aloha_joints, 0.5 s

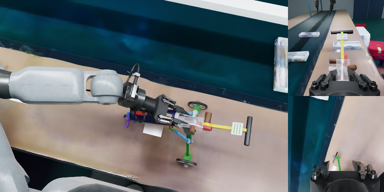R joints 110 23 -148 83 -136 -28 80, 420 -430 359, 11 43 -90, -91 -32 -26, 63. L joints -17 -43 71 -117 -63 12 16, 333 -122 256, 1 -91 -42, -100 -1 0, 30. Camera 136 -28 1060, 28 7 -96, 24 -97 0
[-0.296, -0.754, 1.247, -2.034, -1.091, 0.209, 0.280, 0.34, 1.913, 0.407, -2.577, 1.440, -2.377, -0.485, 1.394, 0.70]

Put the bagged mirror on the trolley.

[-0.348, -0.641, 1.232, -2.082, -1.108, 0.214, 0.363, 0.33, 1.913, 0.407, -2.577, 1.440, -2.377, -0.485, 1.394, 0.69]
